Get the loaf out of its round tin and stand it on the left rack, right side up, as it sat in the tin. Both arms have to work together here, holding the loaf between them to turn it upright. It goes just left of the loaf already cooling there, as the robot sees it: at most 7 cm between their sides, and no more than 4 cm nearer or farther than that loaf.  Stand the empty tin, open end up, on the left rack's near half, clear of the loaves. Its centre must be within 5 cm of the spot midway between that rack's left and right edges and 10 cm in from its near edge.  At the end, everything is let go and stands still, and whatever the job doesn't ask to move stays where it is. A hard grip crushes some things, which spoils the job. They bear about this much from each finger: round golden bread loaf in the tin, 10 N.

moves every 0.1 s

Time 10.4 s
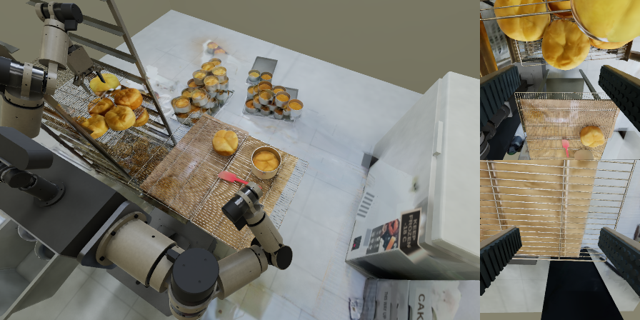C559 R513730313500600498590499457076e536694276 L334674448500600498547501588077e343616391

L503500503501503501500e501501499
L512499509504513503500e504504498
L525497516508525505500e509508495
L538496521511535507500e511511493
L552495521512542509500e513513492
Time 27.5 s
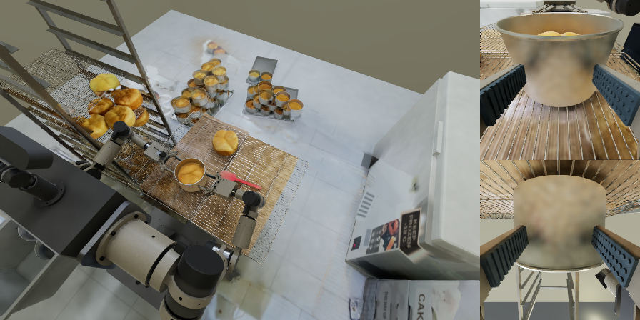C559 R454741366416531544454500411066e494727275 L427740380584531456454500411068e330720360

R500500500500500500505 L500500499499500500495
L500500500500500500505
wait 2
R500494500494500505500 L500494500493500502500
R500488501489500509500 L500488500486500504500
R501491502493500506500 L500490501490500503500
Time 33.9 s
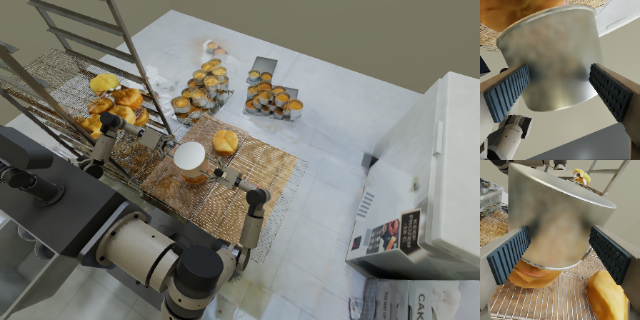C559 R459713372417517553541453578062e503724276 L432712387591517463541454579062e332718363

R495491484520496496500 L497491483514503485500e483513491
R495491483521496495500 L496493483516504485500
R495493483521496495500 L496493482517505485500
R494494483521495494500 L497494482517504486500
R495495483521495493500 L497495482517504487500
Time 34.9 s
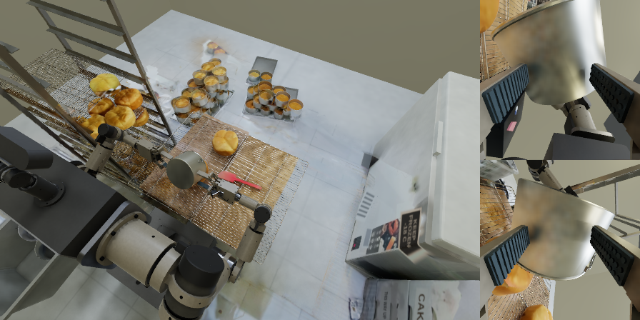C559 R455709353410500544510403520063e497729266 L428708368587499451510403520063e321726358

R497506480520496491500 L501506478519504489500
R498508480520496490500 L501508477519504489500
R498509481519497489500 L500509478520503489500
R497509482519497489500 L500510479520503490500
R497510484519496489500 L499511482520504490500
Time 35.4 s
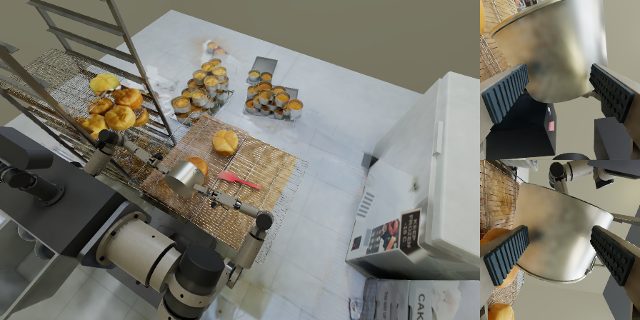C559 R454713342407503537490402482064e495730262 L427713357584502446491402481063e318728356

R497510486520496489500 L499510484520504490500
R496510489520496488500 L498510488520504491500
R496510493519496488500 L497510491520504491500
R494510495518496488500 L496511494521504491500
R492511496518496487500 L494511495521504492500
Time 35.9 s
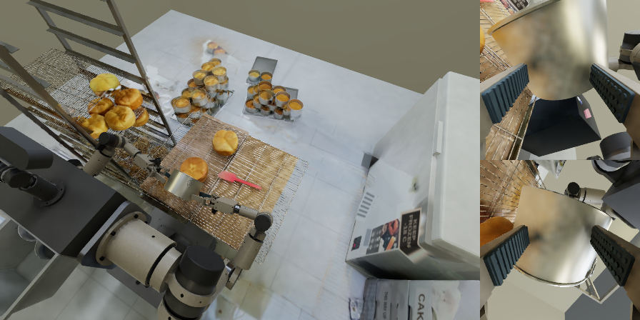C559 R453720338406512533471421446064e494730261 L425719352581511442473420446063e315729358

R490511498518496486500 L492511497521504492500
R489512499518496486500 L491512498522504492500
R489512500518496486500 L490512499522504494500
R488512500517496486500 L490513500522504494500
R489512501517497486500 L490512502522503494500e493502499
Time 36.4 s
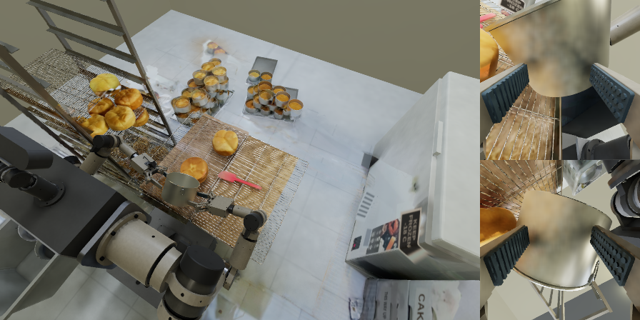C559 R448727337409526533458454422063e492731261 L420726352579526444460454421063e310730362

R488512503517497485500 L490512503522503494500e492503497
R488512503516497484500 L490512503522502495500
R500500500500500500500 L500500500500500500500
R500500500500500500500 L500500500500500500500
R501494500 L506494496
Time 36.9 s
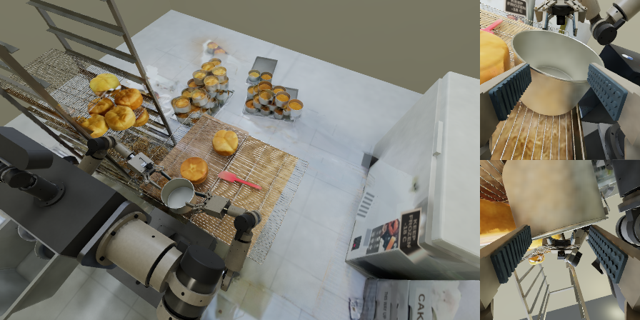C559 R446730338413533535455471415059e489732260 L417729353579533449457471414059e308731361

R503496499 L504496498
L501499499500500500514
hold
L500500500500500500495
L500500500500500500491
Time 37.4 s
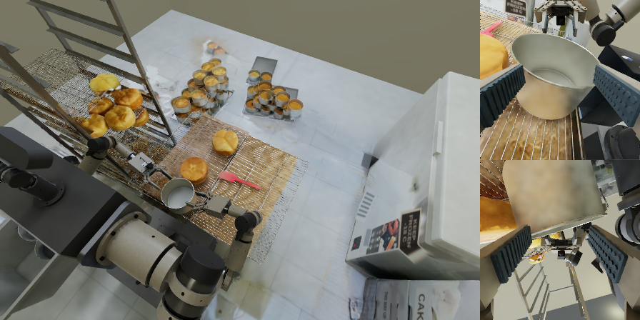C559 R447729338413533535455471415059e490731260 L418728353579533449457471414065e309731361

L500500500500500500491
hold
hold
L502499507501499499500e503499500
L508496524505497496500e510496501
